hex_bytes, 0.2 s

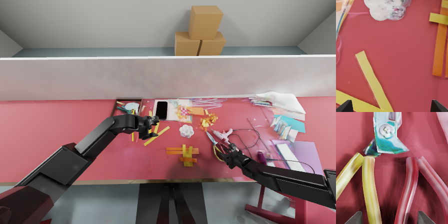R 350 648 72, -29 79 55, 88 -2 48, 42. L -69 508 171, 62 78 9, 17 -2 -98, 61. Base. Camera 665, 0 87 49, 100 0 0

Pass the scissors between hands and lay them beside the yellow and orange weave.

80080080080080080094480781C7F27F281A83C62D800800800
